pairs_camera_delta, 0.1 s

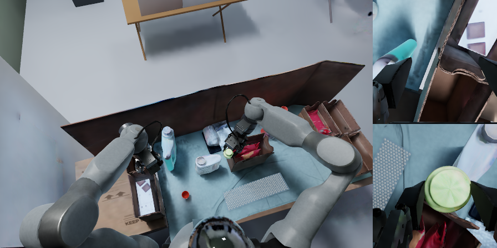R 212 150 1115, -28 71 65, -70 -61 37, 49. L -159 202 1007, 7 52 85, -79 55 -27, 74. Camera 1307, -2 -47 -88

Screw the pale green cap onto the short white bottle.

R: position x=-53 y=+11 z=+16 rotation rx=-0.5 ry=-4.2 rz=-4.8 grip=-43 | L: position x=+0 y=+0 z=+0 rotation rx=+0.0 ry=+0.0 rz=+0.1 grip=+1
